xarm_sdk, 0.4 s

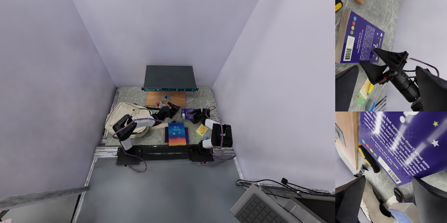R 315 -242 59, 65 33 -69, -63 -28 -73, 69. L 313 -98 169, 73 -59 -35, 17 -34 93, 84. Camera -180 12 975, 51 -3 -86, -2 -100 3
right.set_servo_cartesian([314.8, -241.9, 58.6, -133.4, 1.1, -64.3])
right.set_gripper_position(669)
left.set_servo_cartesian([313.3, -98.0, 169.4, 110.6, -8.7, 47.7])
left.set_gripper_position(812)

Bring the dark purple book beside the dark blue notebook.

right.set_gripper_position(676)
left.set_servo_cartesian([313.0, -104.2, 145.5, 116.3, -1.7, 47.5])
left.set_gripper_position(817)
